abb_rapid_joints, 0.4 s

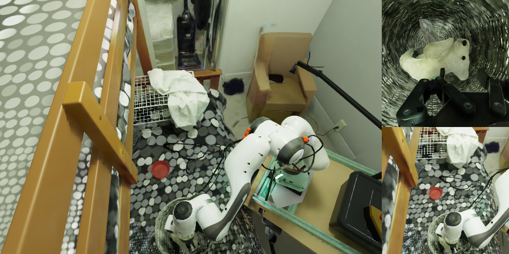R joints 47 38 23 -95 -2 137 1, 242 669 187, -19 18 -97, -87 43 25, 65. Camera 199 706 1279, 32 -45 -83, -81 -58 0
MoveAbsJ [46.6,38.1,23.3,-94.7,-1.8,136.5,1.1], vmax, fine, tool0;
g_MoveTo 64.9;

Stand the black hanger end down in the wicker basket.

MoveAbsJ [45.6,34.6,24.1,-95.1,-0.8,133.2,0.9], vmax, fine, tool0;
g_MoveTo 65.0;
